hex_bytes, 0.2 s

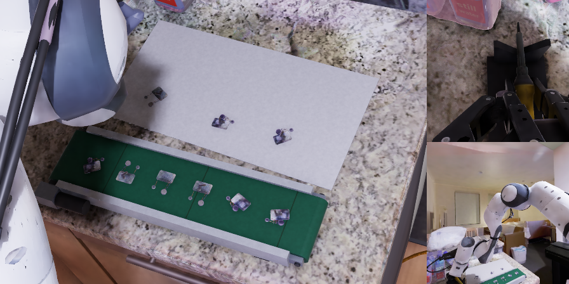R -353 824 703, 3 83 56, 100 0 -5, 25. Camera 863, -14 84 52, 99 16 0

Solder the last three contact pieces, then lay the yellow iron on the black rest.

7FD800803800800800F17
